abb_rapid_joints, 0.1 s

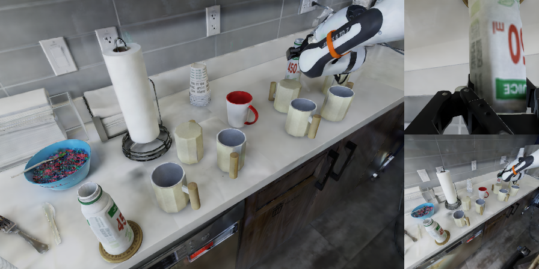R joints -16 37 -4 -99 4 187 -1, 795 -296 134, 72 -30 -63, 38 93 -1, 55. Camera 187 505 521, 67 -36 -65, -51 -86 -5
MoveAbsJ [-15.9,36.6,-4.4,-98.8,3.9,186.6,-0.6], vmax, fine, tool0;
g_MoveTo 54.7;

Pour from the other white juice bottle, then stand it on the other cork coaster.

MoveAbsJ [-15.1,36.7,-5.1,-99.5,4.8,188.6,0.3], vmax, fine, tool0;
g_MoveTo 15.2;
